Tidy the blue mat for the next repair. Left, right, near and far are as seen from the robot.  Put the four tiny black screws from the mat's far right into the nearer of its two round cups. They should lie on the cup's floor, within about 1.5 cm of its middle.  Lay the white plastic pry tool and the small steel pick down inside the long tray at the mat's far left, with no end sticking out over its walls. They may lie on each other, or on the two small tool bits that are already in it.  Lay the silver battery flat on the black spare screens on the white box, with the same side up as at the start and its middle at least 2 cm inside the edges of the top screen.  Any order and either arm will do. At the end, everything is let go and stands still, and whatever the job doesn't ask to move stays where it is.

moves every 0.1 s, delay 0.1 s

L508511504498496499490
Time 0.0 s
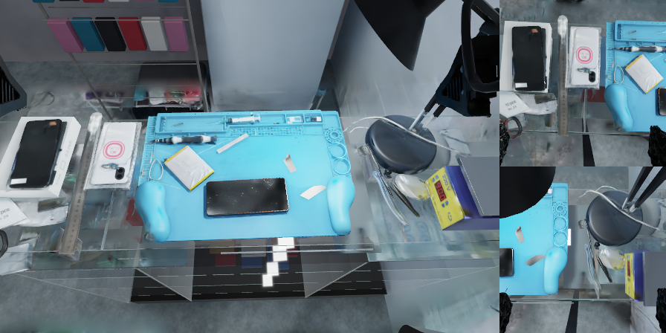C560 R568563310500587549600498503094 L431562308500588548600499502094

L515523508497492497490
L521532512496488496495
L521532515497484496500
L519528517499482497500
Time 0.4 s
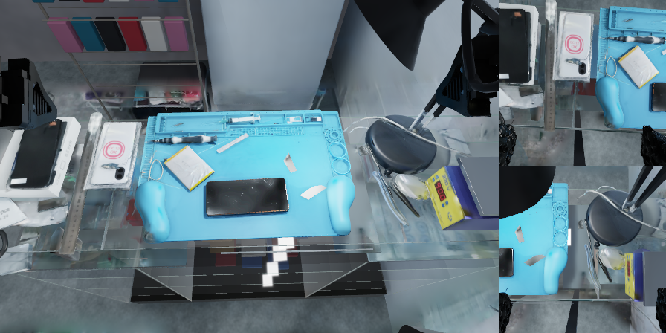C560 R568563310500587549600498503094 L437571309502591541600495506085

L511519515501484498500
L511522516500483498500
L513526518499483497500
L519533519498483497500
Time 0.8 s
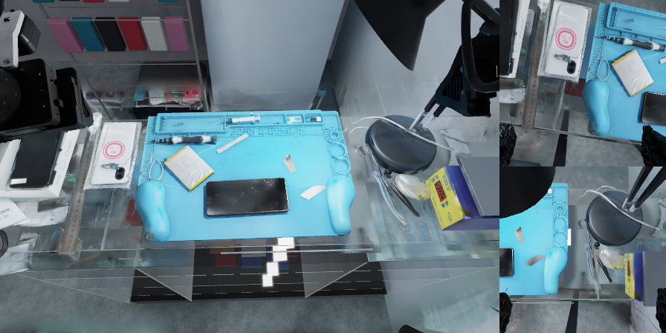C560 R568563310500587549600498503094 L443579312500592539598492519085

L513526516499485498500
L513525516499484498500
L515526517499483497500
L520534517497483497500
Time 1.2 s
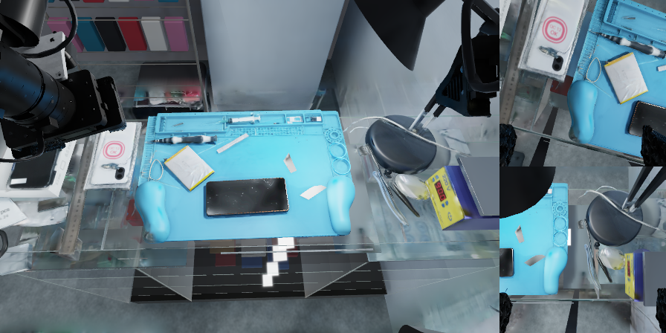C560 R568563310500587549600498503094 L450588315499594535595490531085

L514528513498486498500
L514527514498485498500
L515527515499484498500
L520534516497483497500
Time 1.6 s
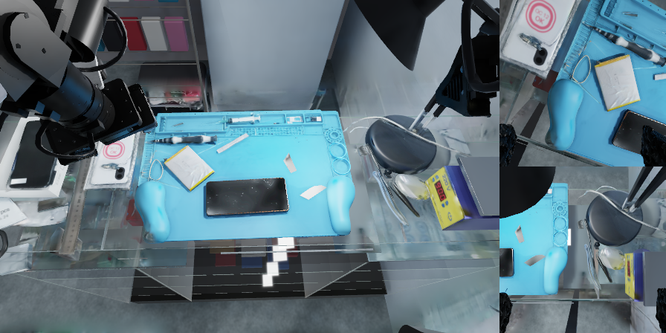C560 R568563310500587549600498503094 L456597319498595530590488542085

L515529512497486498500
L514529512496484497500
L516530512496481496500
L515529510495483497500
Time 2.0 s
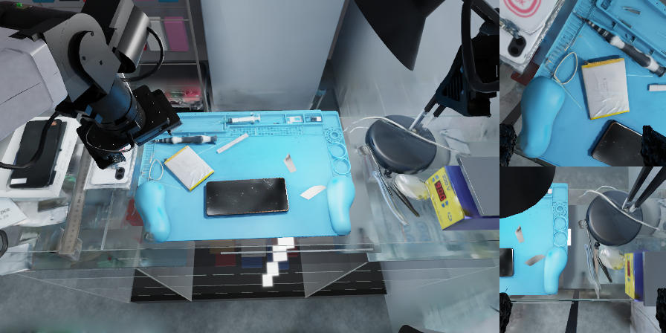C560 R568563310500587549600498503094 L462607323498597525583488555085

L517532510495487499500
L516531510495491501500
L516530511496494502500
L511520509497496502500
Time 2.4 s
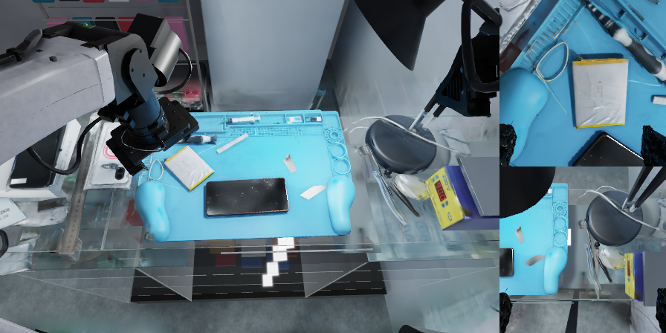C560 R568563310500587549600498503094 L467618325497598517576491564085

L508514510499496502500
L506510510499497502500
L506512510498497503500
L506513507497498503500
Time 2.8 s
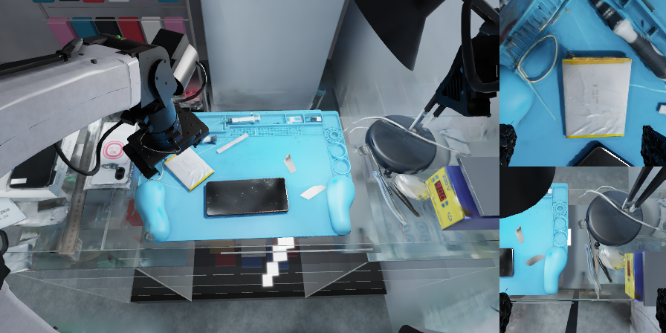C560 R568563310500587549600498503094 L470624326496599513575494566085

L505510506498498503500
L504507505499498503500
L503506505499499503500
L503507505498499503500
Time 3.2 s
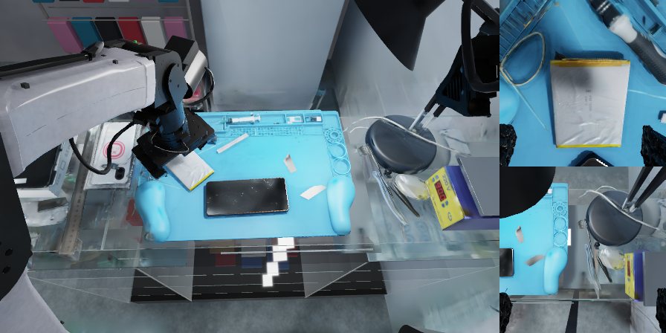C560 R568563310500587549600498503094 L471628327495599511574496567085

L502507505498499503500
L502506504498499503500
L501503503499499503500
L501500502
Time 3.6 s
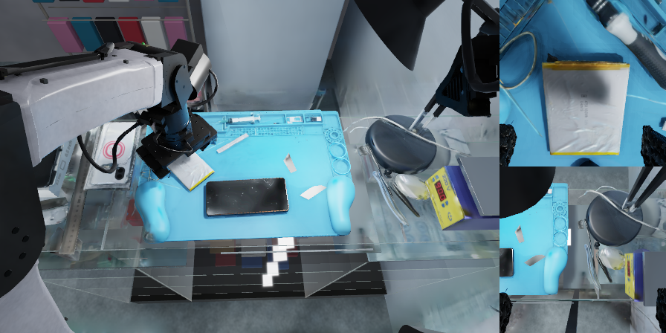C560 R568563310500587549600498503094 L472631328494599509574498568085

L500499502
L500499502
L499499502
hold
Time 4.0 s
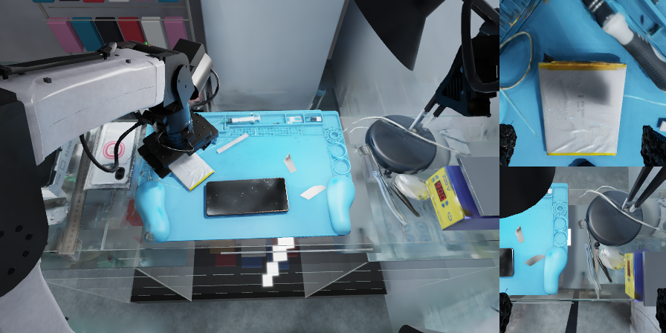C560 R568563310500587549600498503094 L473631329494599510573498568085

L498501498
L498501497
L498501496
L498500496
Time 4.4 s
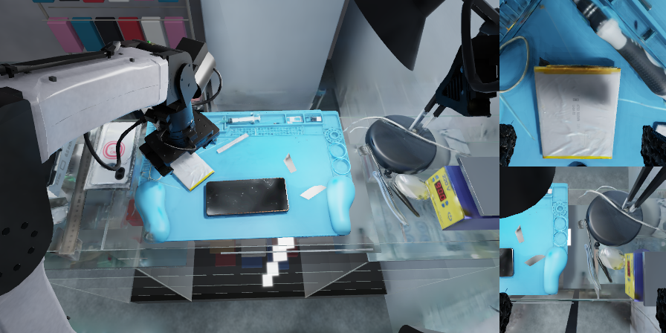C560 R568563310500587549600498503094 L473631330493599510573498568085

L498500497
L499500498
hold
hold
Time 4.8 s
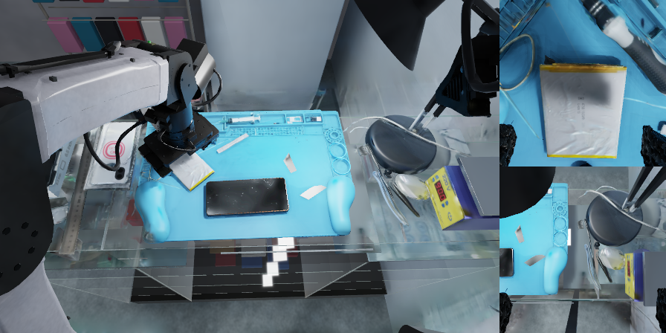C560 R568563310500587549600498503094 L472631329492599509573500568085

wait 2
L501506501
L501511501
L501511502
L502513502
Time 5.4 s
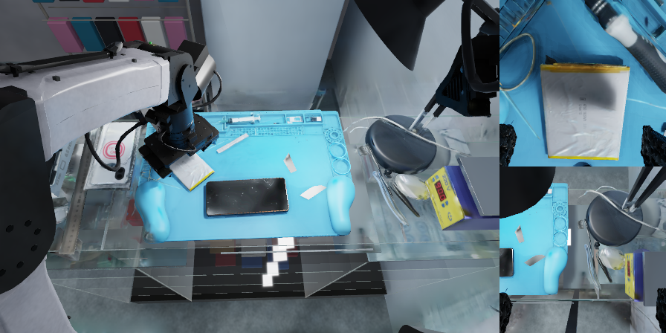C560 R568563310500587549600498503094 L472632329491599508573501568085

L502513503
L502513503
L501515502
L501516500
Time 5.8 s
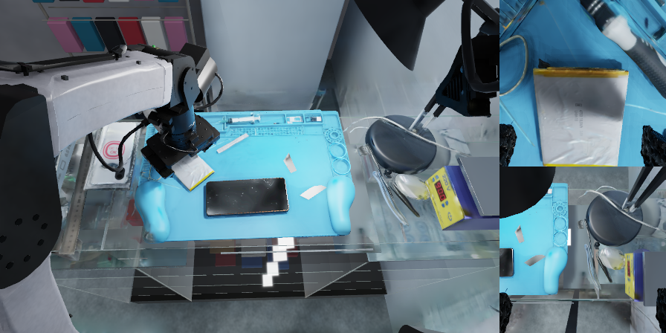C560 R568563310500587549600498503094 L472634330492599508573501568085

L501515499
L500515499
L500515499
L500513499
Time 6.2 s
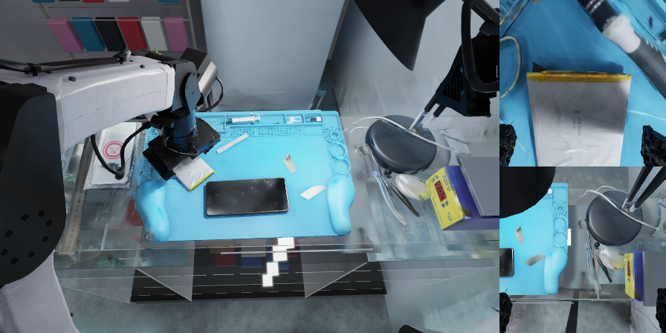C560 R568563310500587549600498503094 L473636330492599508573501568085

L500511499
L500509499
L500508499
L500508498
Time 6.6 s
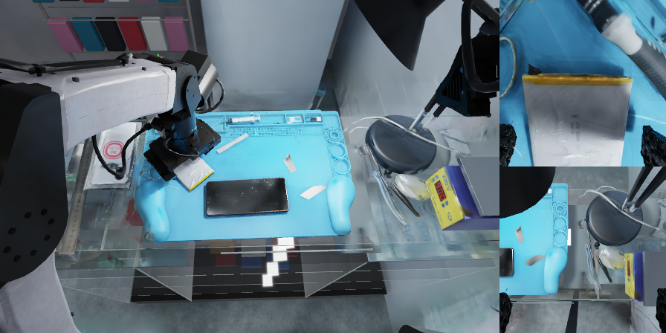C560 R568563310500587549600498503094 L473637330492599508573500568085

L500506499
L500504500
L501502501
hold
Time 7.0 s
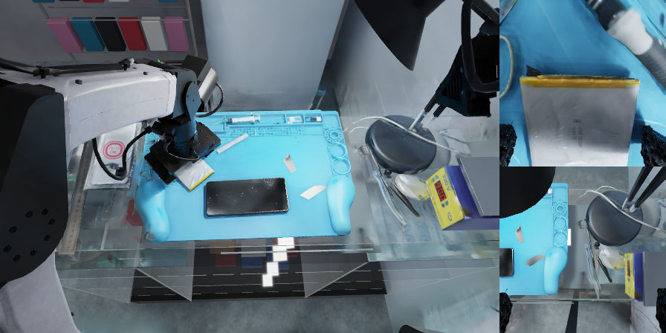C560 R568563310500587549600498503094 L473639329492599509573500568085

hold
hold
hold
L500501498500500500472
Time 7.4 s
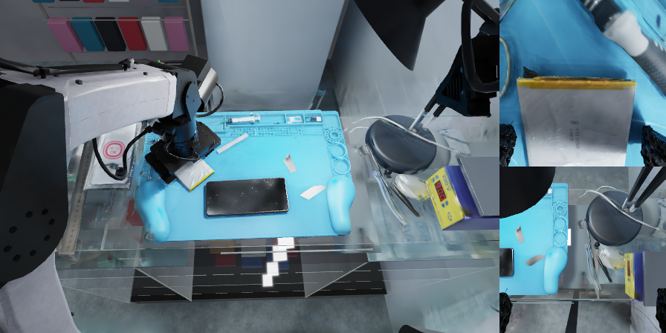C560 R568563310500587549600498503094 L473639330492599509573499568085

L500501498500500500472
L499501497499500500485
L499501497499500500493
L499501497499500500493
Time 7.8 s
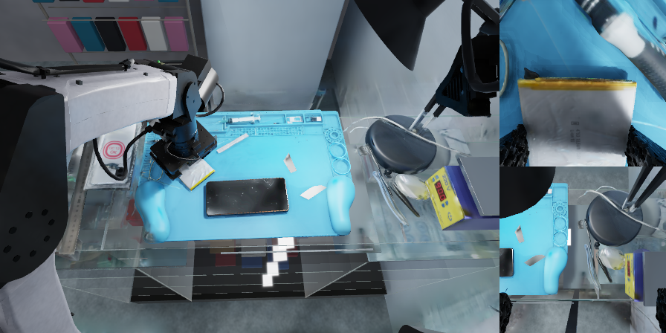C560 R568563310500587549600498503094 L473639330492599510573499568064

L499501497499500500493
L499501497
L499501497
L499501497
L499501497
L499501497
L499501497
L500501497
L499501497
L497489497499501500490
L494478497499503500490
L486461498499505500490
L480445498499507500490
L468442502501510500490
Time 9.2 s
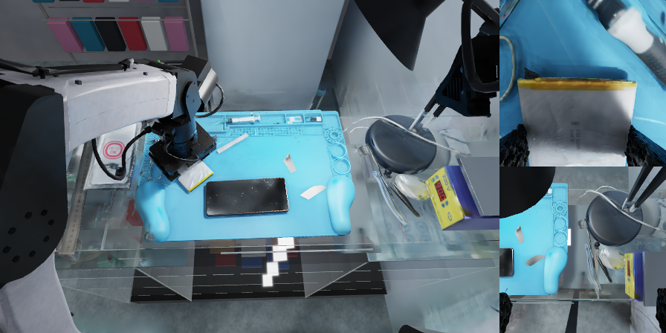C560 R568563310500587549600498503094 L472638329491599507575502567064

L459446507504512499490
L458458504503514499490
L457468503502515500490
L458474501502516500490
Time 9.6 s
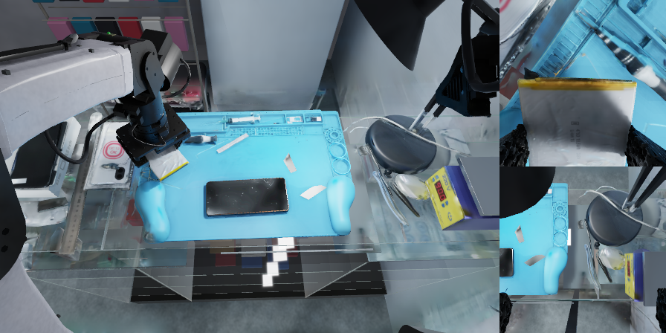C560 R568563310500587549600498503094 L459628331491599509579502561064

L456476501503517499490
L468477500503514499490
L469477502504514498490
L469478504504515498490
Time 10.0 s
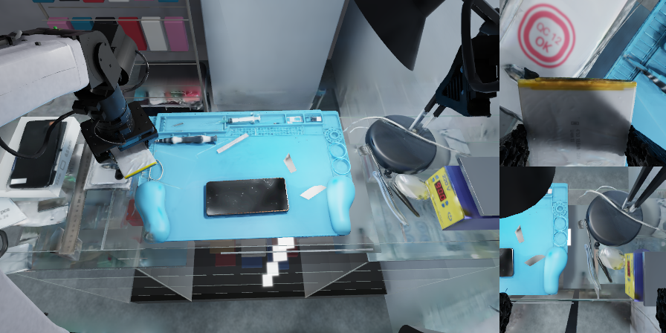C560 R568563310500587549600498503094 L446626331490599509585504553064

L462477505505516498490
L470477505506513497490
L471476506507514497490
L470475509508515497490
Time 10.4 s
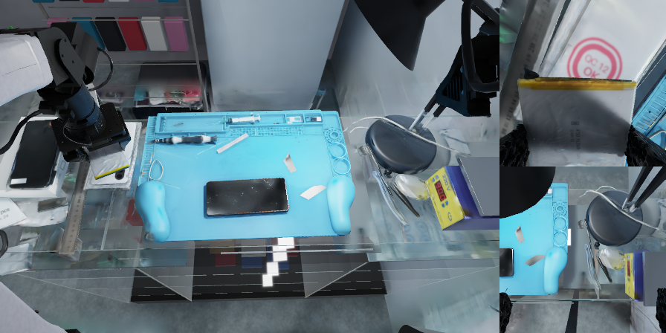C560 R568563310500587549600498503094 L434626330490599508589506544064

L464475510508516497490
L470475511508512498490
L470473514509514498490
L469472518510515498490
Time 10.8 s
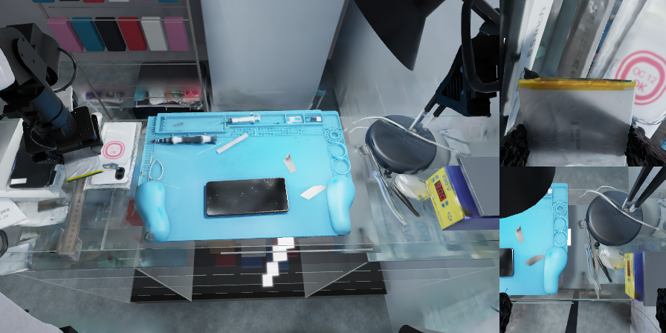C560 R568563310500587549600498503094 L423626329491599507593506536064

L462473518510516498490
L468477515509513498490
L472482514507514498490
L476486514506515498490
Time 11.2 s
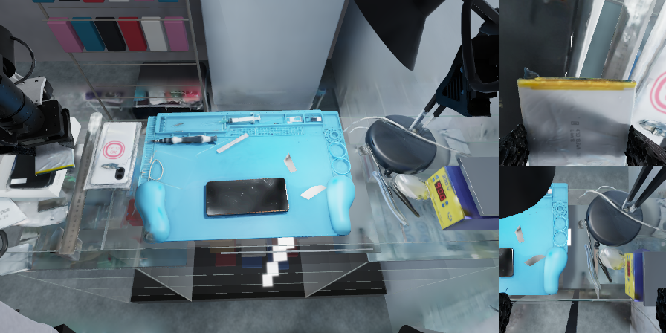C560 R568563310500587549600498503094 L411622330491599512596505527064

L475486515506514497490
L475485512506512498490
L484484511506510497490
L490488510505508497490
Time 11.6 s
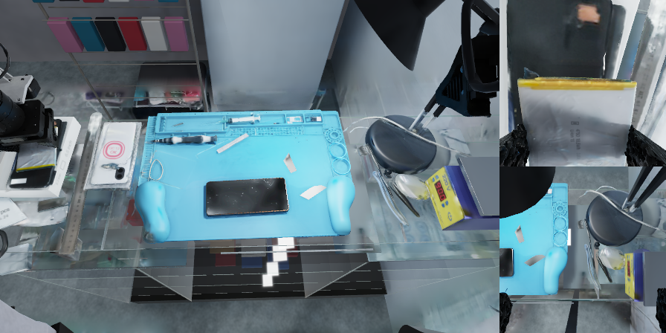C560 R568563310500587549600498503094 L403622332492599514598505518064

L493491510504506496490
L493493509503504496490
L492493508503503496490
L492491507504503496490
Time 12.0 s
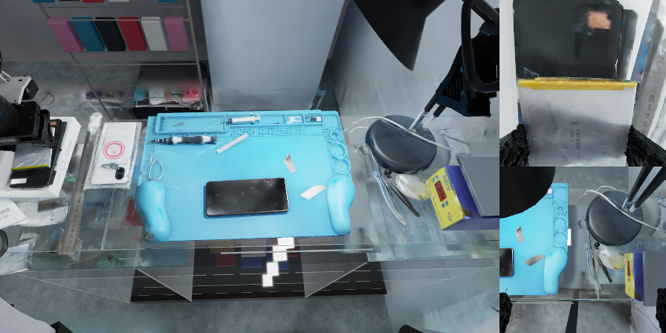C560 R568563310500587549600498503094 L401624333493599513599505514064

L492491507504503496490
L492491507504502496490
L494490508504502496490
L497488508504502496490
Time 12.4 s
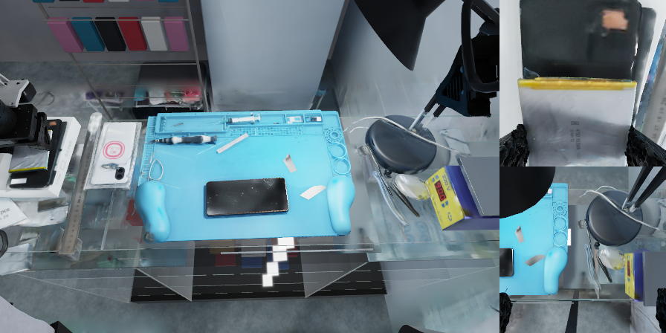C560 R568563310500587549600498503094 L399626333494599512599505514064

L499486508504502496490
L499486508505502496490
L500486507505502496490
L500486506504502496490
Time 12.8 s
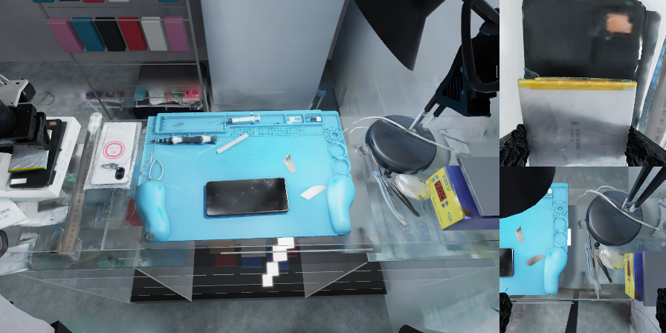C560 R568563310500587549600498503094 L398626333494599512599504513064

L499488505504501497490
L500491504503501498490
L502497501
L502498500
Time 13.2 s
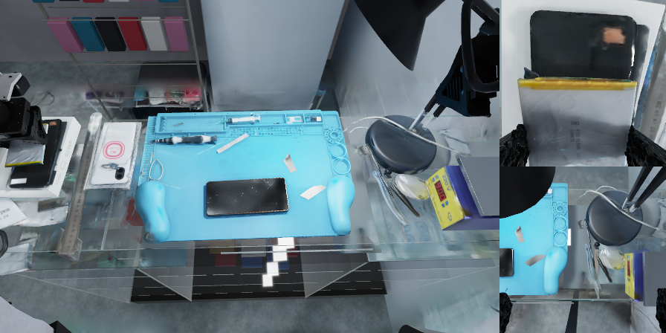C560 R568563310500587549600498503094 L398623335497599515599501512064

L500497501
L499497501
L499498501
L499498501
L499498501
L499498501
L499498501
L499498501
L499498501
L499498501
L499498501
L499498501
L499498501
L499498501
L499498500
L499498501
L499500501
L499503500499500500490
L500505500
L500507500498500499490
L500509499
L500511499497500499490
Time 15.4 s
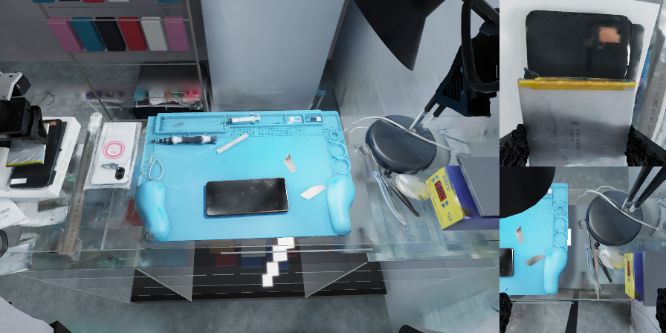C560 R568563310500587549600498503094 L398623335498599515599500512064

L500513499496500499490
L500515498496500499490
L500516498496500499490
L501519497495500498490
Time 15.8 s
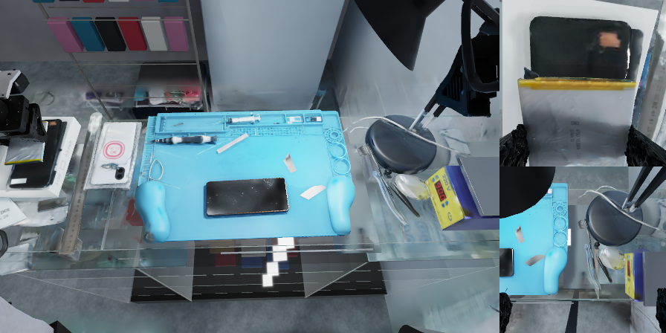C560 R568563310500587549600498503094 L398622335498599516599500512064

L501519497495500498490
L501519496495500498490
L501518497495500498490
L501517497496500498490
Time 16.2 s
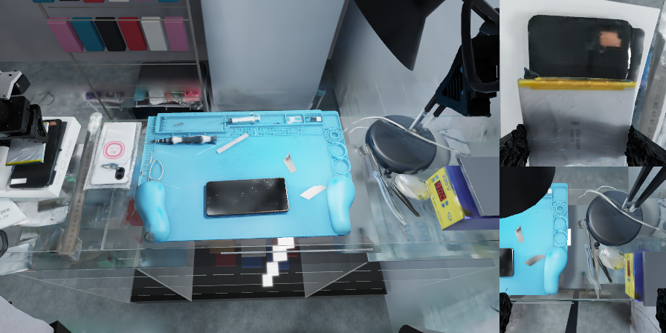C560 R568563310500587549600498503094 L398623335498599516599500512064

L501517497496500498490
L501514497496500499490
L501509497
L501504498
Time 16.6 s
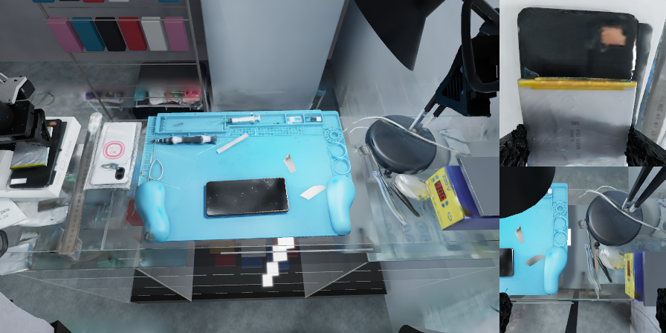C560 R568563310500587549600498503094 L398626335500599513599499512064

L500502499
hold
hold
hold
L501501499
L501501499
L501501499
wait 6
R493511495500502500460 L500501499500500500523
R486522491501504500460 L500501499500500500523
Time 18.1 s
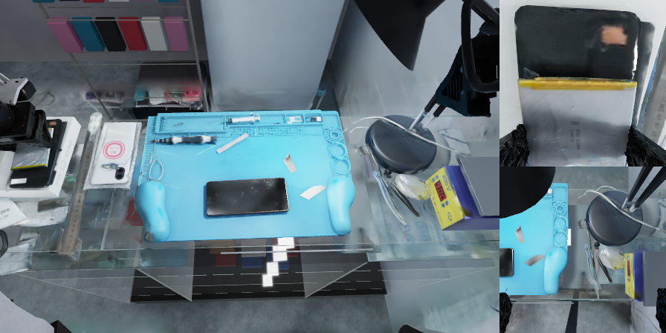C560 R568563310500587549600499503085 L398627335500599512599499512067

R480531486502506500460 L500496499501500500516
R480527486506508499460 L501491499502500501500
R483524489508510499468 L501486499503500501500
R491514497508510499487 L501485499504500502500
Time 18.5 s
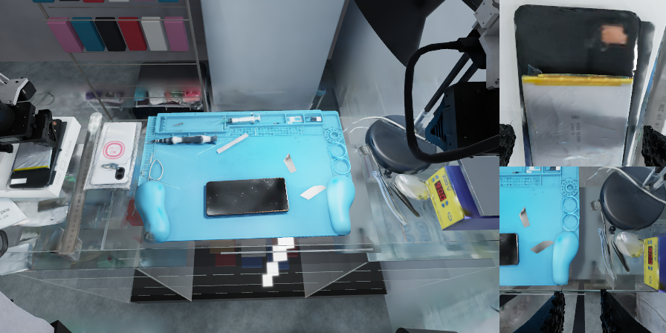C560 R560576304499589545600499502020 L398627335500599512599499512086

R492515498507511500500 L502476499506500503500
R490519498508511499500 L503467499508500504500
R485527492507511499500 L503458500510500505500
R491517495507510500500 L501462502510500505500
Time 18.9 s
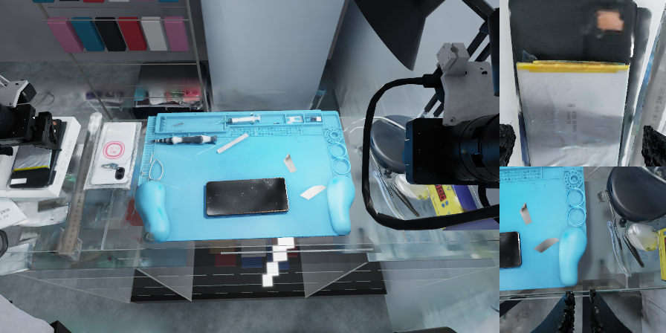C560 R555585301502588547600499497013 L399625333500599513599499512086

R492516501508512500500 L503469500508504503500
R490520505508513500500 L506477498506508502500
R483530503507512500500 L509479497505512501500
R490519504507511500500 L507479498505511501500
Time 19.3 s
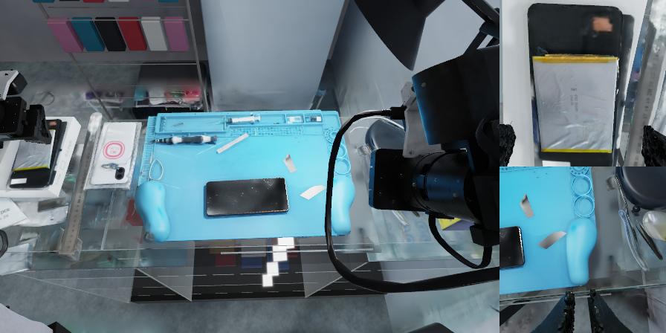C560 R549594298505588548600498492013 L399620332497599517600501509086

R492516513507513501500 L510477498505513500500
R491518521506513501500 L513477496505515499500
R486529524503512501500 L516476495506517499500
R491522519502510500500 L516479494505514498500
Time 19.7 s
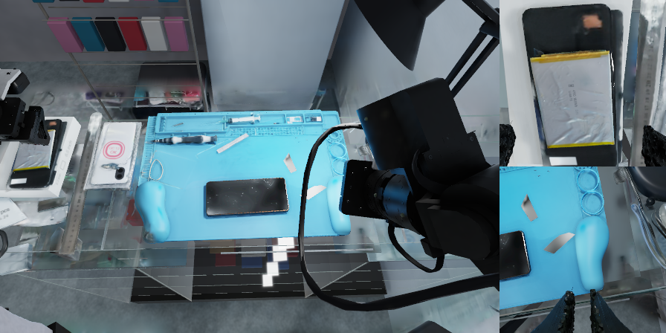C560 R544601300508587549599500484013 L400618332497598519600503499086

R492519525501509501500 L518479493505515497500
R492514531502509501500 L520480493504517496500
R490519538500509501500 L523479491504519496500
R491511532501507501500 L521480492504515496500
